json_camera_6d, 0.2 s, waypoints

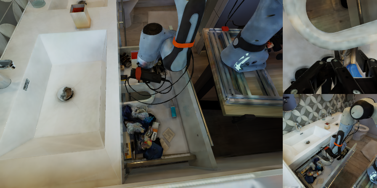R 5 -75 774, -10 49 87, -98 -18 -1, 32. Camera 435, 0 -45 -89
{"arm": {"position": [0.005, -0.075, 0.774], "rotation": [-0.153, 0.854, -0.498, -0.983, -0.183, -0.012], "gripper": 0.032}}

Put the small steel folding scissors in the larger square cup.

{"arm": {"position": [-0.001, -0.063, 0.791], "rotation": [-0.178, 0.847, -0.501, -0.979, -0.204, 0.004], "gripper": 0.030}}
